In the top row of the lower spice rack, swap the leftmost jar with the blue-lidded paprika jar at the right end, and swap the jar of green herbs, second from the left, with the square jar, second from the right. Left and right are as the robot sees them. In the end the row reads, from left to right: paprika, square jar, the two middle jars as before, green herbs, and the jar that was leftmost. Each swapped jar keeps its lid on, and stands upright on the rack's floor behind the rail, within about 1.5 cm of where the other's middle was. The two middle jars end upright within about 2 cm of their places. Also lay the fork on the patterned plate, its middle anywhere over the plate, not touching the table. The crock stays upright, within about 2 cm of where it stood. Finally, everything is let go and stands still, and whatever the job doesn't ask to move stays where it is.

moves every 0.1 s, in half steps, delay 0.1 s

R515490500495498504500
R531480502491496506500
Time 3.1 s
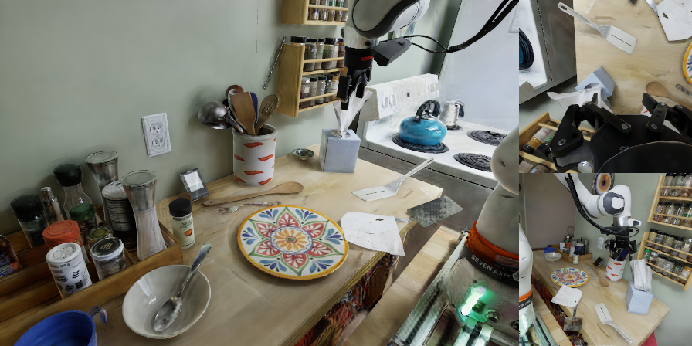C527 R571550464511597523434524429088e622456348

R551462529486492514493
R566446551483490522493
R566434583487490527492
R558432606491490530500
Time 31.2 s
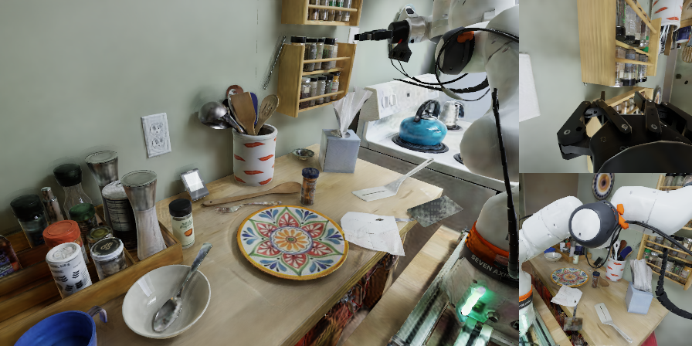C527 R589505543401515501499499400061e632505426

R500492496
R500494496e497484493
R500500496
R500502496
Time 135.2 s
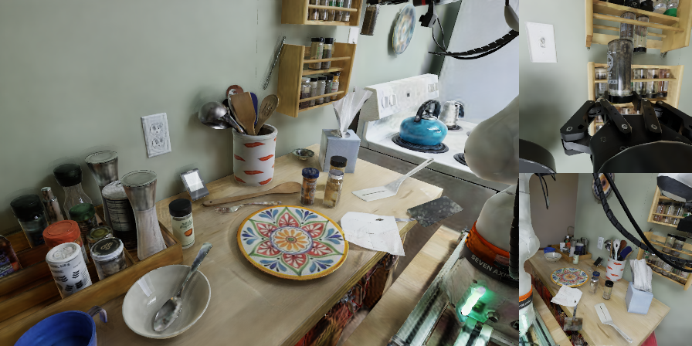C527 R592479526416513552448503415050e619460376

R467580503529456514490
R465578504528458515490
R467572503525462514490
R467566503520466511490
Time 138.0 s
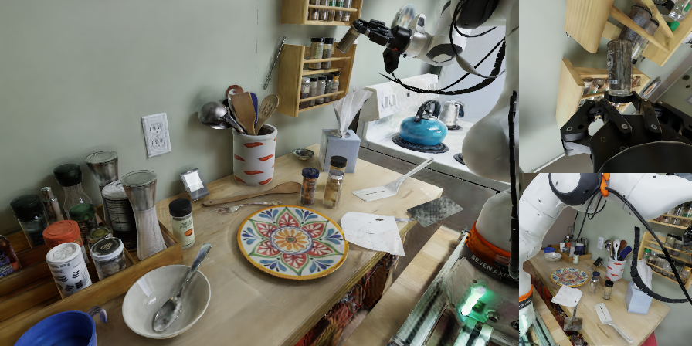C527 R584495528403475508483537409050e624481412

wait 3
R492498501
R487496505503500501490
R481500512
R475502519503500503490
R475510523
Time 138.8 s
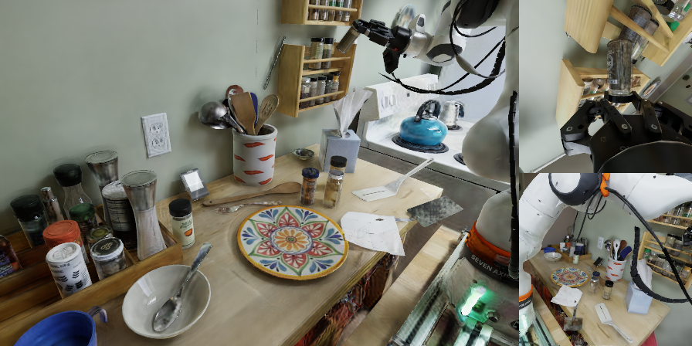C527 R584495528403475508483537409050e624481412

R475516530
R479524532
R480528536503504503490
R481532538505504502490
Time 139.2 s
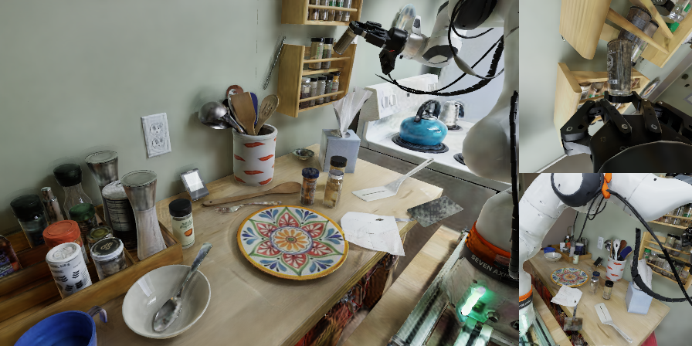C527 R581497529403475507484536408050e623482413

R482532540505504502490
R480536541502504499490
R480542541498504494490
R480538541493504492490
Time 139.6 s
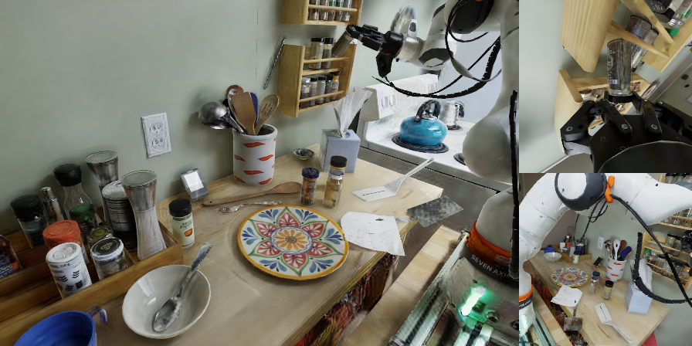C527 R579500531403476507484536408050e623484414

R479532539488504487490
R480526536485502485490
R481520534484502481490
R482518531483502479490
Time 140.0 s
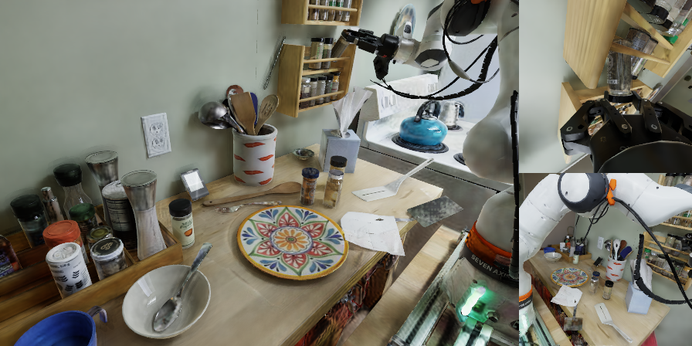C527 R577503534402480509485532406050e622485415

R482516531483502479490
R483516528483502479490
R483516528483500479490
R483514526481500480490
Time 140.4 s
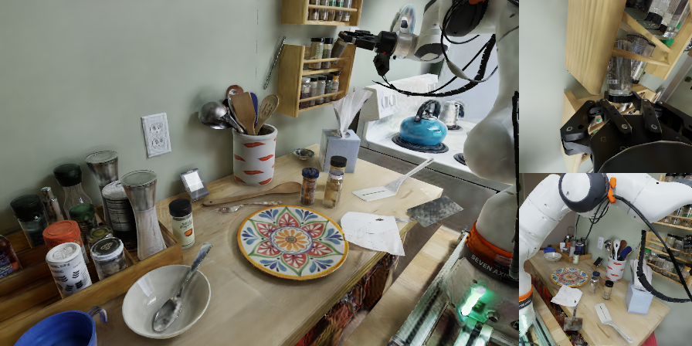C527 R575504536401490510487525404050e621485415

R483514526481502480490
R483516528481502480490
R482516529483502479490
R482516529483500479490
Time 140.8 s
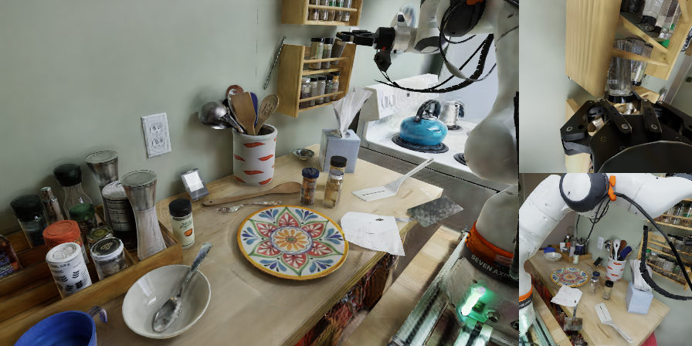C527 R574504538401499511489516402050e619485415

R482518529483500479490
R480520530483500479490
R478522531481500480490
R474522526484500481490
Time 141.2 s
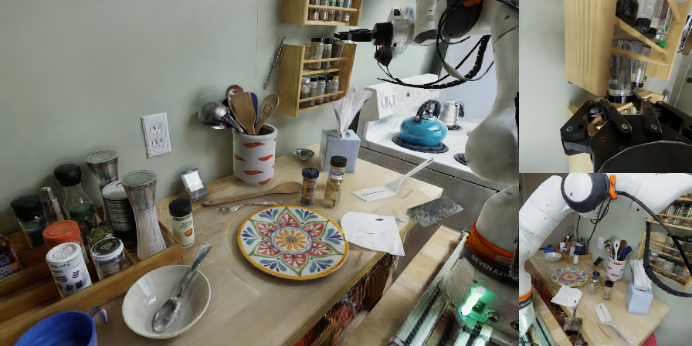C527 R572504540401509510491508401050e618485416

R472524522484500483490
R473522520489502485490
R474520515493502488490
R475520512494502490490
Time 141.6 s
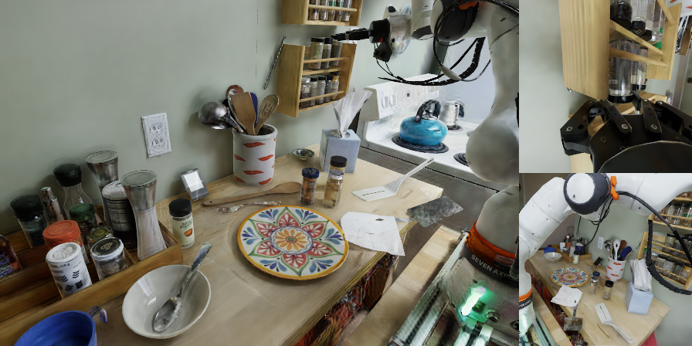C527 R570505540402517509491501400050e617486417

R473520509494502491490
R473518507494502491490
R477514507497502493490
R481510508
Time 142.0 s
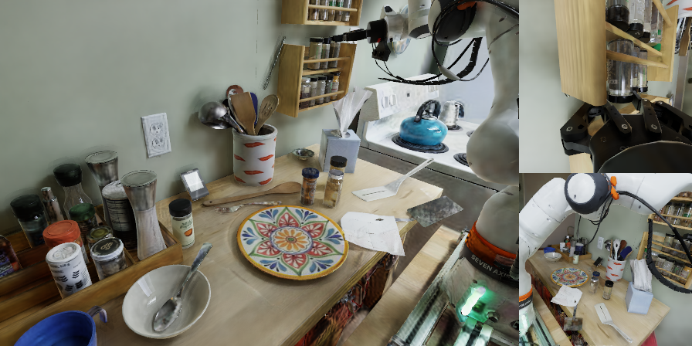C527 R568507540402520508491498400050e616486417

R486508508
R489506509
R489506509
R489506509
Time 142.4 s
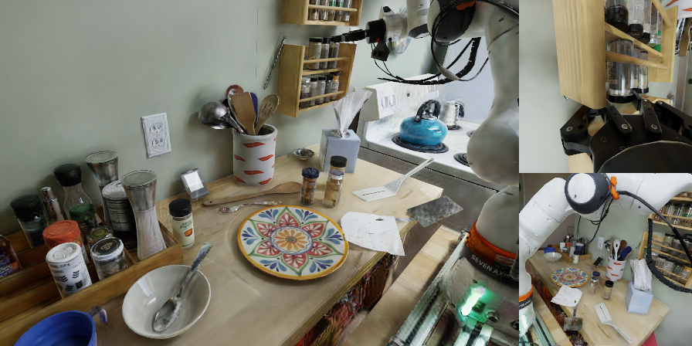C527 R567507540403521508491498400050e616486417

R491506506
R494506502
R498506501
R501506502
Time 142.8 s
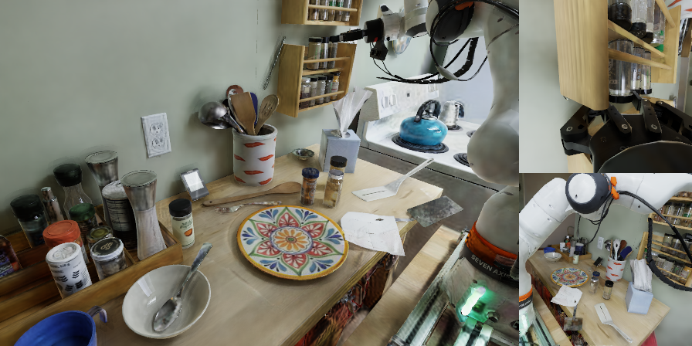C527 R565507541403522509490498400050e615486417

R503506501
R503506501
R503506501
R503504501
R503504501
R500504500
R500504500
R500504500
R500504500
R500504500
R500504500
R500504500
R500504500
R500504500
R500504500
R506502498
R509500496
R509500496
R509500496
R509500496
R509500496
R509500496
R509500496
R509500496
R507500497
R511492495
R516482496
R516482496
R513482495
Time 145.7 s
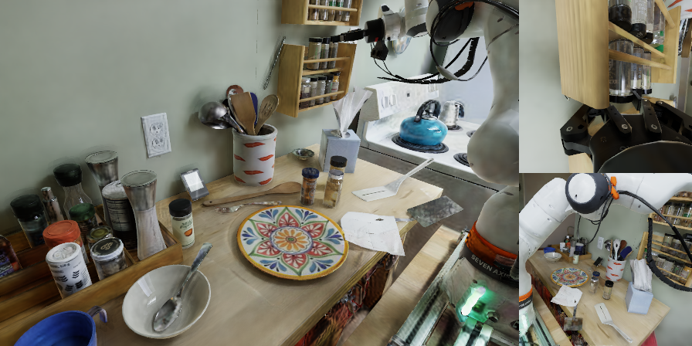C527 R566507541403523510490498401050e615486417

R508486493
R503488492
R498490494
R495492493
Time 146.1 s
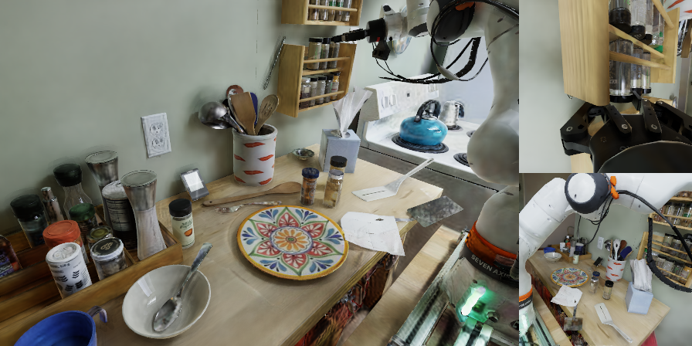C527 R568507541403523510489498401050e615486417

R495492493
R495492493
R495492493
R495492493
R495492493
R495492493
R496492495
R497492497
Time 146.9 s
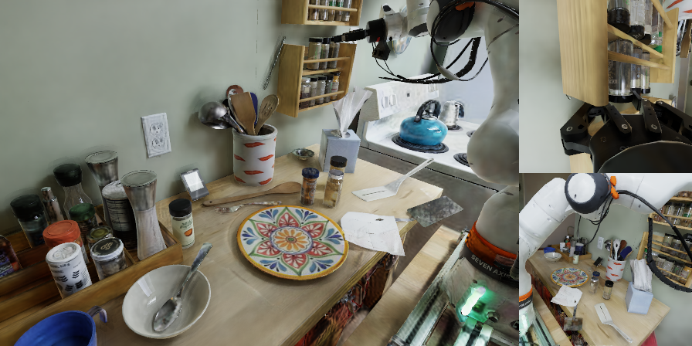C527 R567507541403523509490498401050e615486417

R497492499
R497492499
R498492501
R498492501
R498492501
R498492501
R498494501
R498496501
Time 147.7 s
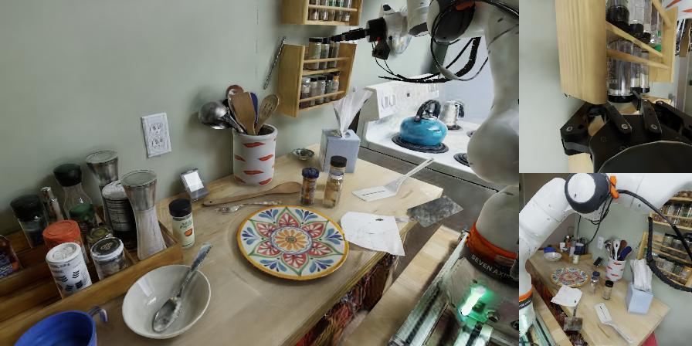C527 R567507540403523509491498400050e615486416

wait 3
R499504503
R499508503
R499512503
R502514504
R502514504
R502514504
R502514504
R502514504
R502514504
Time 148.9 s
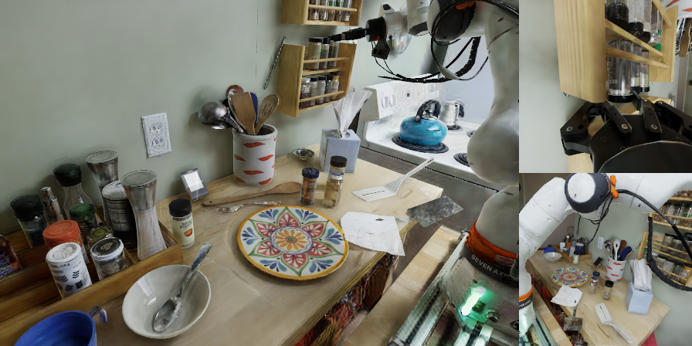C527 R567507540403523509491498400050e615486416

R502510504
R500506504
R500506504
R502506504
R502506504
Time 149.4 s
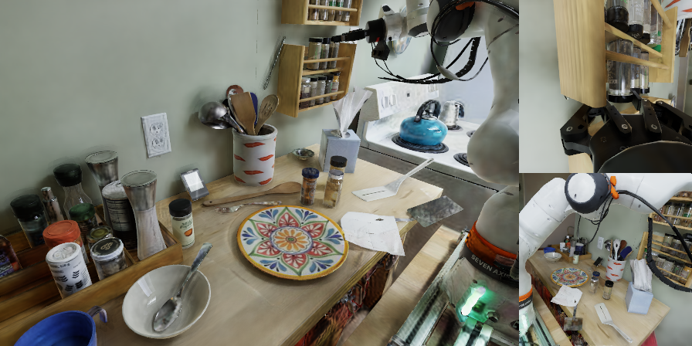C527 R567507540403522509491498400050e615486416

R502506504
R502504504
R502502504
R502502504500500500514
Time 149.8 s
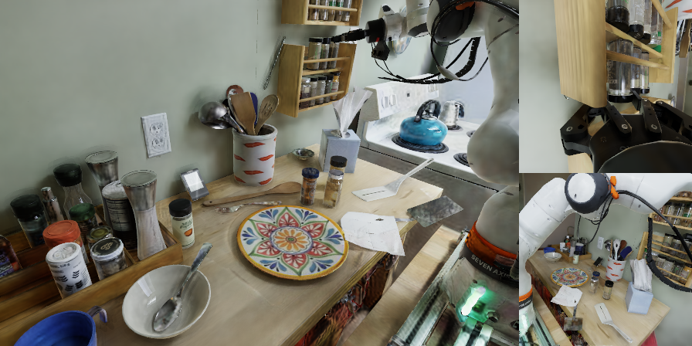C527 R567507540403522509491498400050e615486417

R502502504500500500514
R502502504500500500514
R501500502501500502509
R500494500
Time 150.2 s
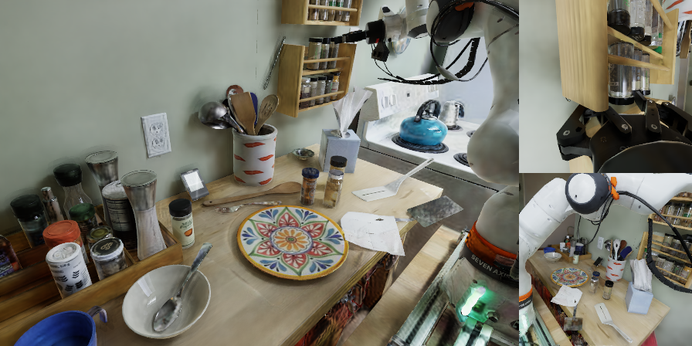C527 R567509541403523509490498400064e615486417

R499490498
R501488497
R501488497
R501488497
R499490498
R499492498
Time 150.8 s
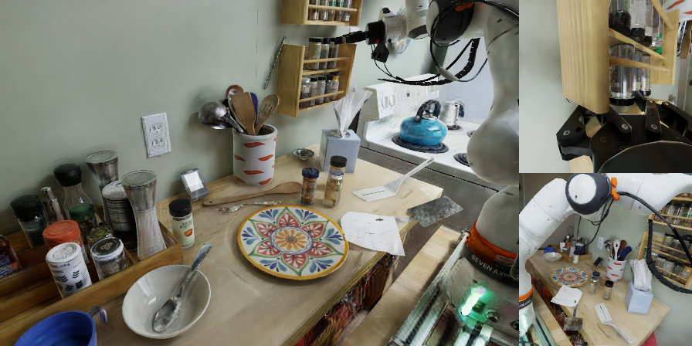C527 R567509541403522509490498400064e615487417

R516490496
R533490495
R555488493
R573488488
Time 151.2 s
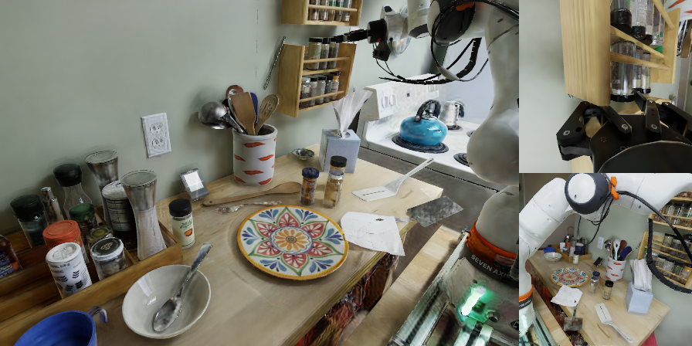C527 R570507541403522510489499401064e617486417

R580488485
R583490486
R565492474493500503500
R548494463490502508500
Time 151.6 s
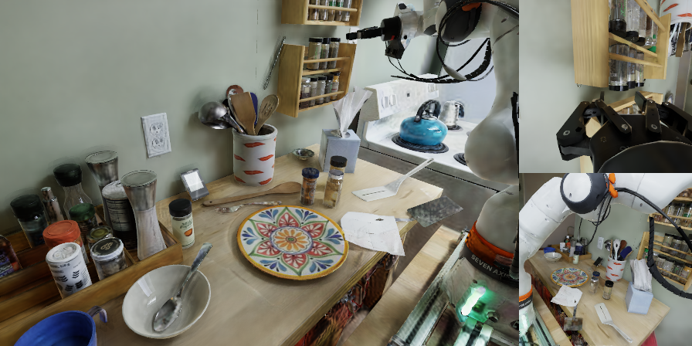C527 R581504540403520511489499401064e621486416

R524500427487502510500
R509502390487502512500
R500516357491502510500
R496528331494502507500
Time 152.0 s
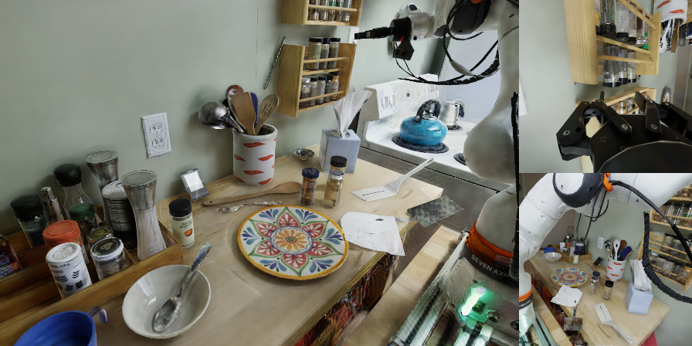C527 R586504534402516511488496401064e622481412

R493552319496502502505
R490568316498502501505
R492588326499504498505
R493602339498504496500
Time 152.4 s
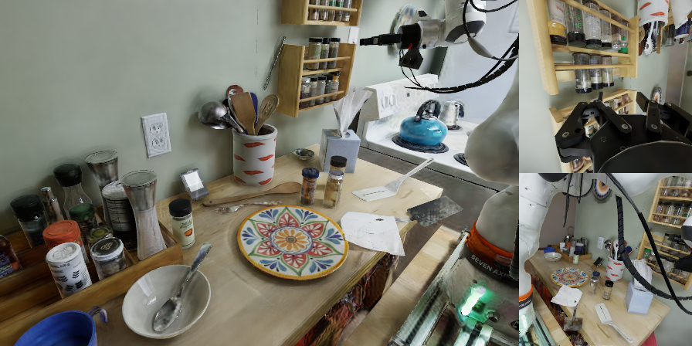C527 R585509513401514510489495401069e620469397

R495614351500506494500
R498620363500506494500
R500622373501508491500
R502624378501508491500
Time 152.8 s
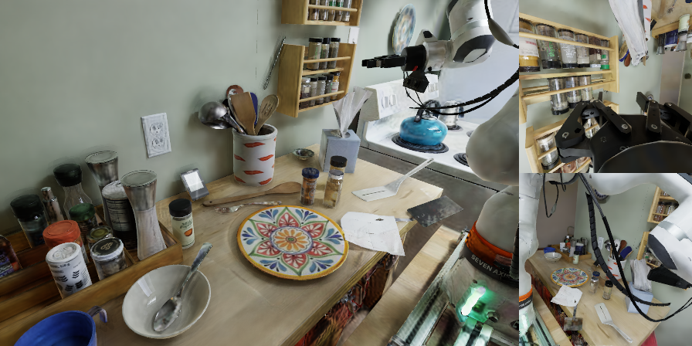C527 R584525494402515510489495401070e620462385

R504624384500508489500
R508622387500508489500
R509622390498510490505
R510620392498510490505
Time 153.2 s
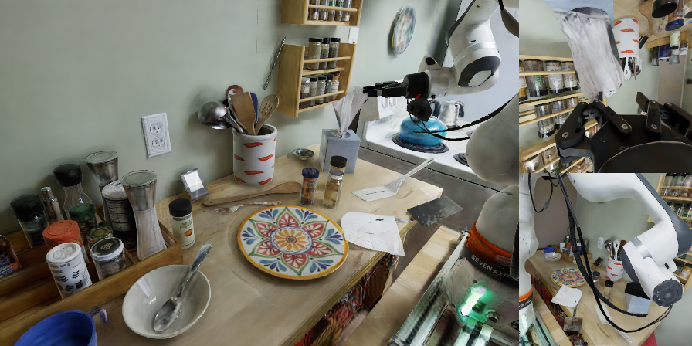C527 R583545479403519513486495401070e620460379

R511618394498510490505
R511616394498510490500
R510610397498510490500
R507602402497512488500
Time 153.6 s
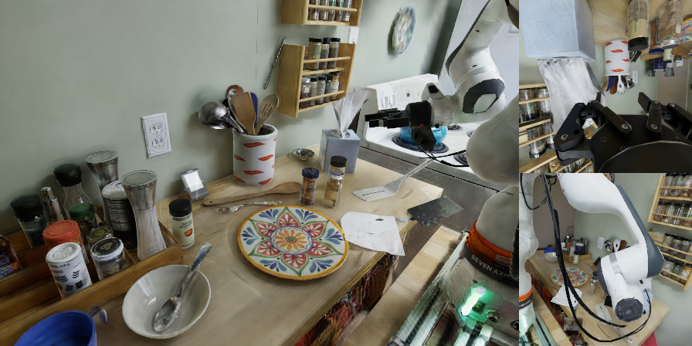C527 R583566462404523517481494402075e621460377

R503580423500510489500
R499560444502510488500
R499530472503510492500
R501508491502508495500
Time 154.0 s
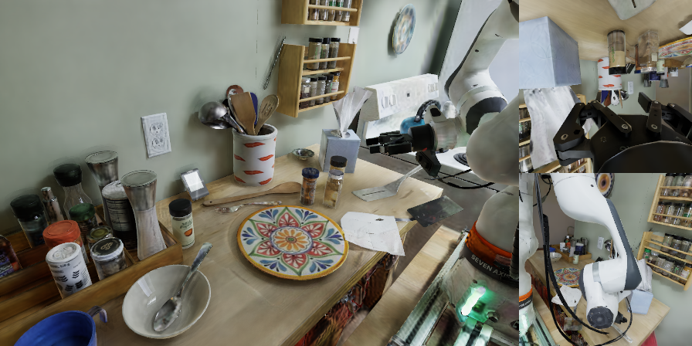C527 R583578452406528519479494402075e621460377

R503494501503506497500
R505490507503506497500
R506490509503506497500
R505492507
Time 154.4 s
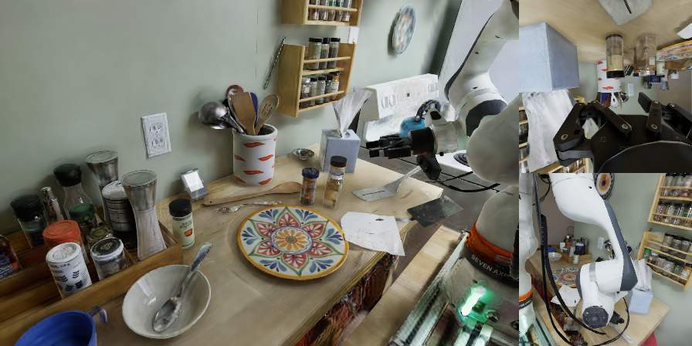C527 R582579451406529520477495403075e621459376

R504492505
R503494501
R503496501
hold
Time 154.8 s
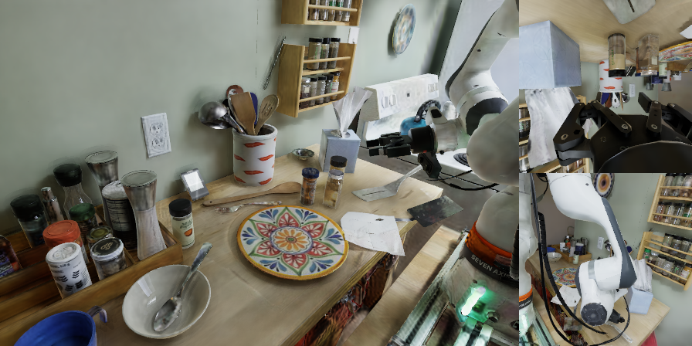C527 R582578451407529522476496403075e621459374

hold
hold
hold
hold
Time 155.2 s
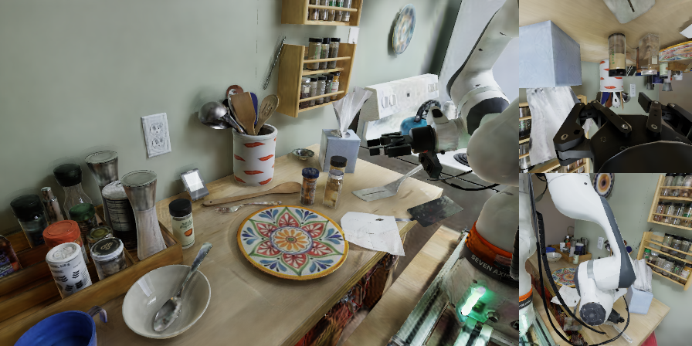C527 R583578451407529523475496403075e621459374

R486510503498494501500
R472518505500490500500
R454528508501482502500
R442538511503476501500
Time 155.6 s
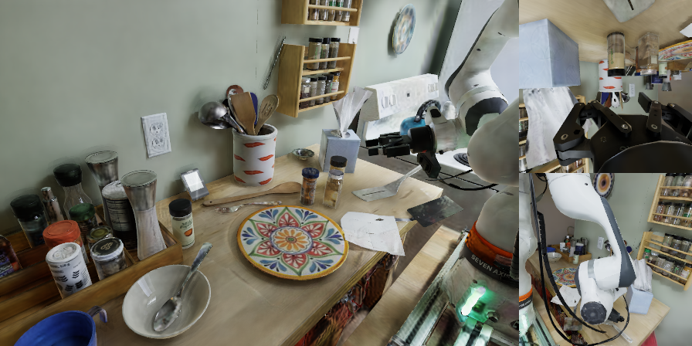C527 R581578451407529521477496403075e620459375

R431550515503476501500
R425558518503480501500
R429558516503486503500
R439554514503490503500
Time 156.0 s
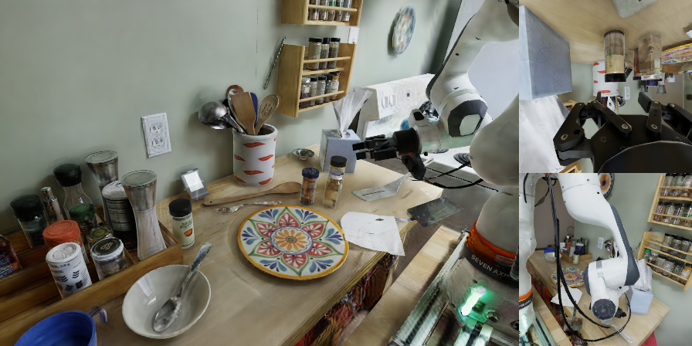C527 R571583452406530514484496401075e617461381

R451548513503494501500
R460542514503494501500
R473532513
R483524511504496500500
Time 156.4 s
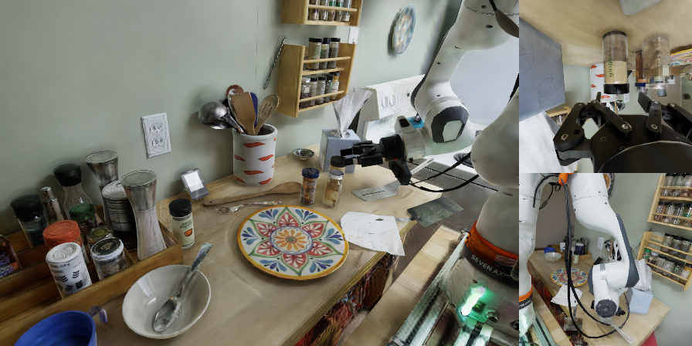C527 R564587452405529512486495401075e614463387

R491520510
R495516509
R497514508
R497514508
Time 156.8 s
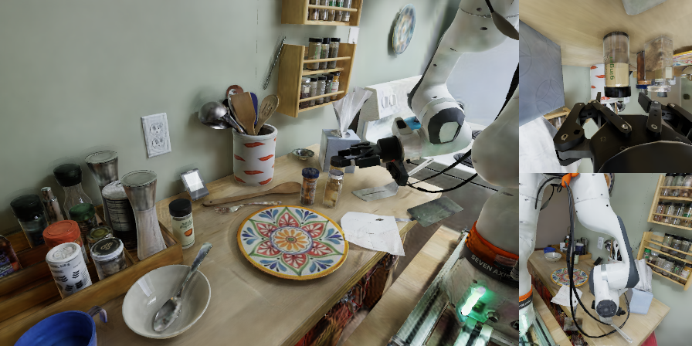C527 R563588453405529511487495401075e613464389

R496514506
R498512505
R499506503
R503502501
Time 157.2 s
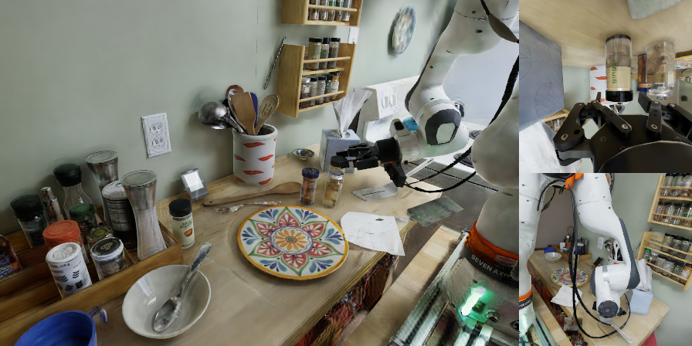C527 R562590453405529510488497401075e613465391

R503496501
R502492499
R499492498
R498492496
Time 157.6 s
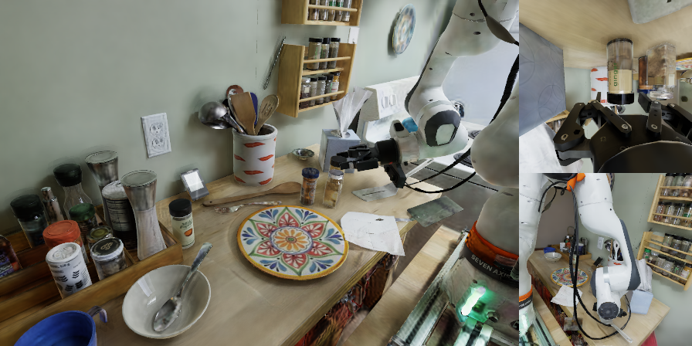C527 R563591454405530511488497401075e613466392

R498492496
R498492496
R499494498
R501494497
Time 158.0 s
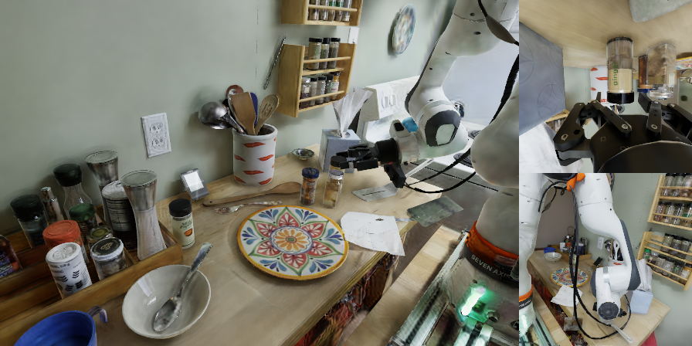C527 R562591454405529511488497401075e613466392

R501496497
R501496497
R501496497
R501496497
R501496497
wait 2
R500500496
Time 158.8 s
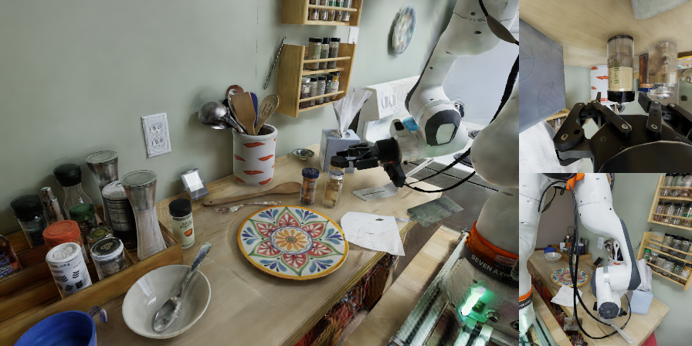C527 R562590454405529511488497401075e613466391

R500502496
hold
hold
hold
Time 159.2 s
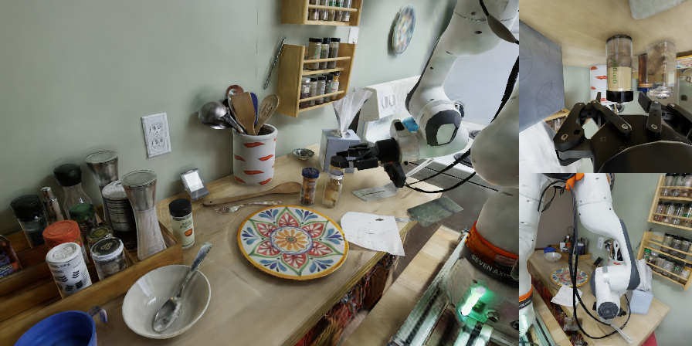C527 R562590453405529511488497401075e613465391

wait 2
R501500502499500498460
R501500502499500498460
R501500502499500498460
R502502499499500498460
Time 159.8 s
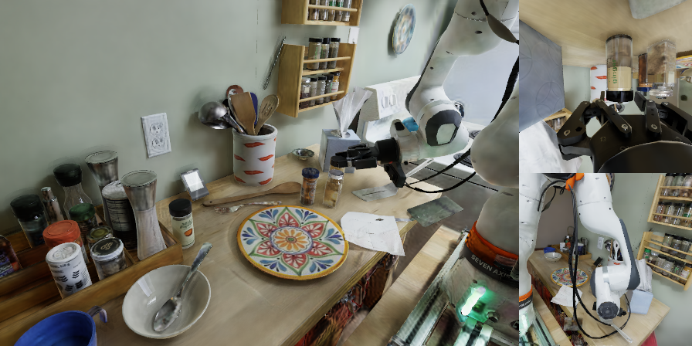C527 R562590453405528511488497401053e613465391

R502502499499500498460
R502502499499500498460
R502502499499500498460
R502502499499500498460
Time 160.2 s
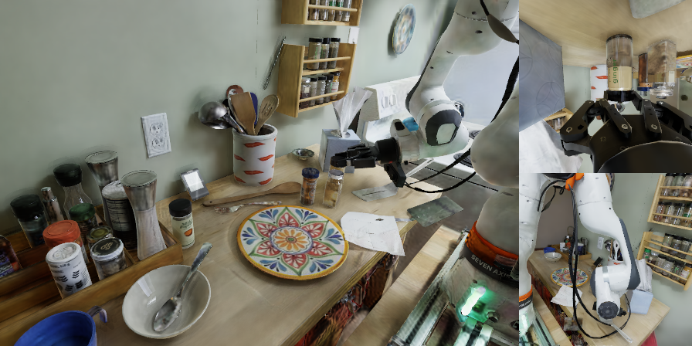C527 R562590453405529511488497401052e613465391

hold
hold
hold
hold
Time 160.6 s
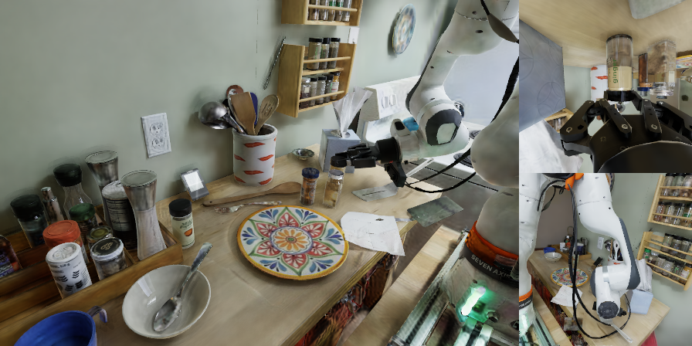C527 R563590454405529511487497401052e613465390

R499484498
R499466498
R510434503
R518406508503500503490
R535386518506500504490
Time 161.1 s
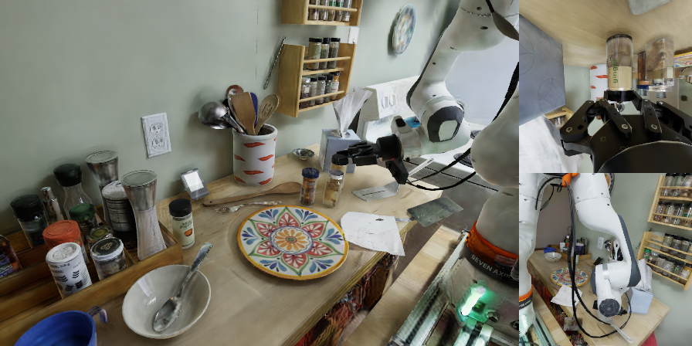C527 R563587454405530510488496401052e614463387

R550374523506502504490
R566366529507504506490
R576358534506504509490
R581352540507504512490
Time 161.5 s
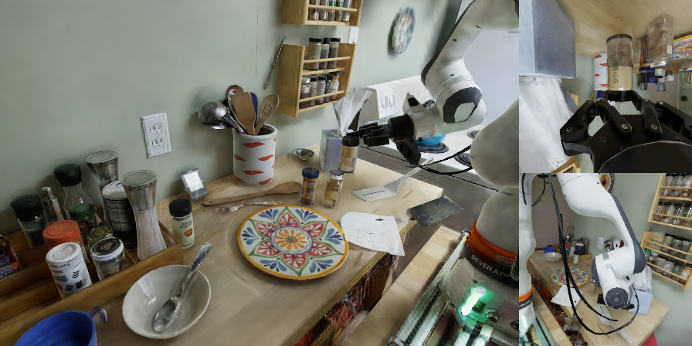C527 R571571457406531512487499401052e618459375

R584350548508502514490
R581354555510502513490
R578358563511502515490
R569362573513502516490
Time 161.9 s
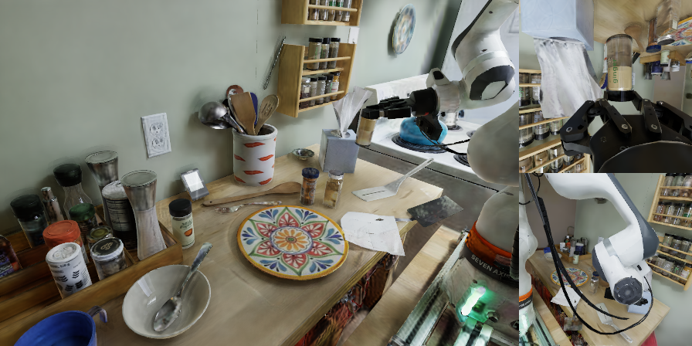C527 R584551464405526517483503401052e622457365

R562366583515502515490
R550370596518504517490
R541372611519504520490
R528378627521506524490
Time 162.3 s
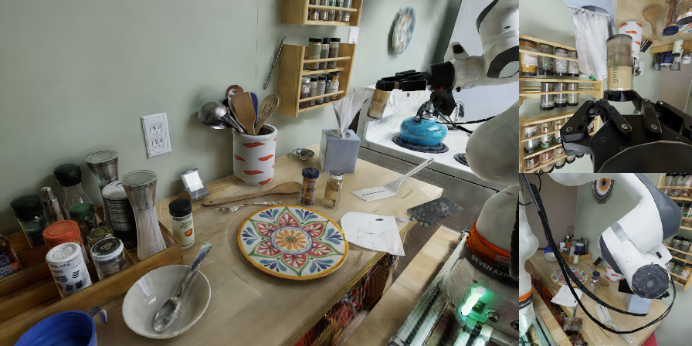C527 R594532474405519523478510403052e623457363

R517388638521506526490
R509402648524506527490
R500410653524504527490
R490416660527502528490
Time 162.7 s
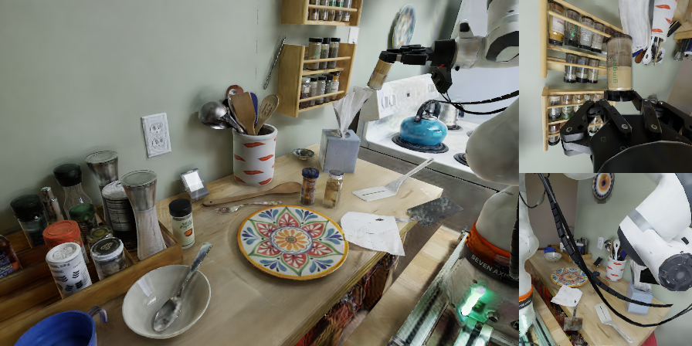C527 R598513491405506531470518406052e623458370

R480420664527500528490
R473430660528496527490
R468440655529494529490
R467458637527492528490
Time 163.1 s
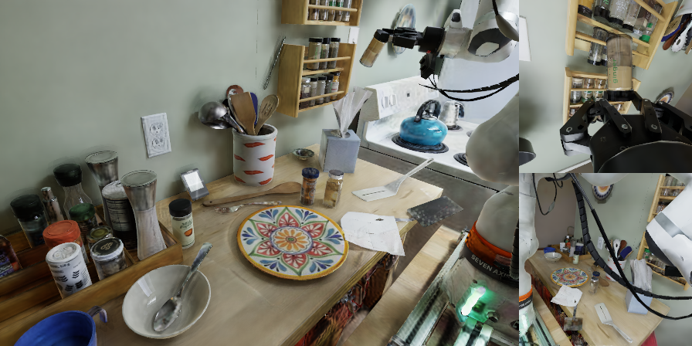C527 R598499511407490536463525410052e622462383

R469472621525490529490
R471488594522488528490
R476498574521488526490
R484506552516490519490
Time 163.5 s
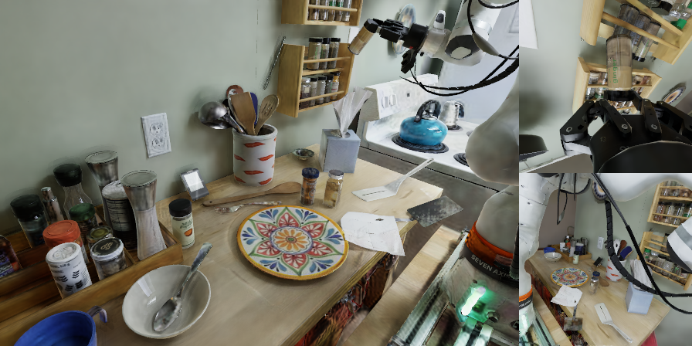C527 R593493526409476533461528412052e620468396

R492508533514492514490
R498506520512494508490
R499502513512494508490
R498502512509496507490
